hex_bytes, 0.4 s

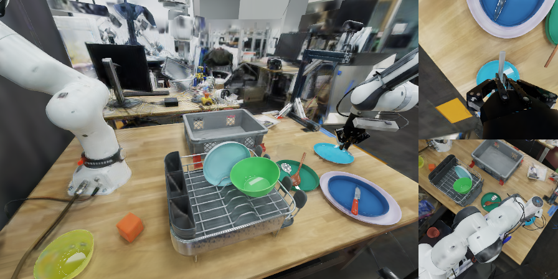R 639 446 642, 0 100 -1, -97 0 23, 15. Camera 528, 1 54 84, 100 -2 0

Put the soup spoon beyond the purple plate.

86B8B77FC8E281D464FF0
